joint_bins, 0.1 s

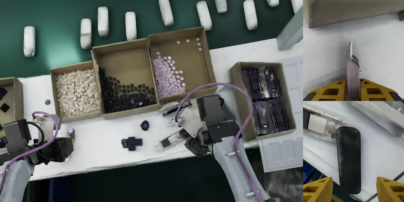R joints 2 88 52 -47 -5 -40, 270 -205 50, 12 10 -99, 67 -74 0, 45. L joints 8 99 48 -26 34 12, 319 183 22, 26 -52 -81, -21 -85 48, 9. Camera 149 -44 1107, 23 -4 -97, -15 -99 0

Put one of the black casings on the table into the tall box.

128 128 128 128 128 127 121 128 128 128 128 128 128 0
